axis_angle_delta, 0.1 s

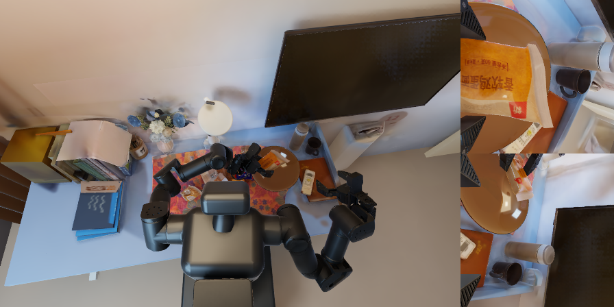R 271 -454 275, 76 30 -58, 38 -93 2, 108. L 392 -219 123, 28 -66 -70, -83 -53 17, 98. Camera -154 -27 1282, 47 1 -88, 0 -100 -1

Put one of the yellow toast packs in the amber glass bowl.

left position: -0.1 -3.6 -1.1; rotation: 0.66 -0.56 -0.49 10.1; gripper: 9.5
